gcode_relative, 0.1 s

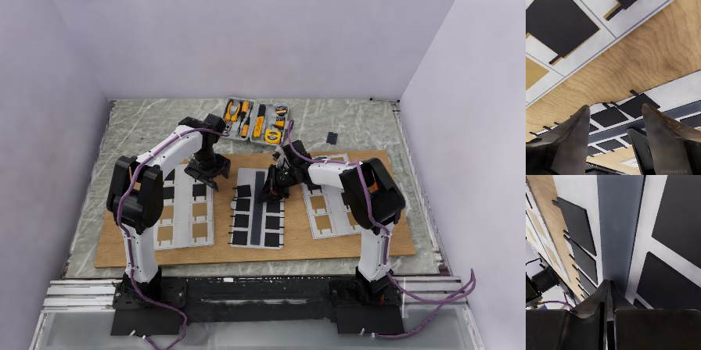R 292 -7 32, 3 74 -67, -2 -67 -74, 0. L 332 123 72, 3 -1 -100, 85 -53 3, 51. Camera -164 10 964, 50 -2 -86, -1 -100 2

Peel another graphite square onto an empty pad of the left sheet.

T2 G91 G1 X1.6 Y-8.6 Z-0.6 A-0.1 B-0.1 C-2.3 S51.4
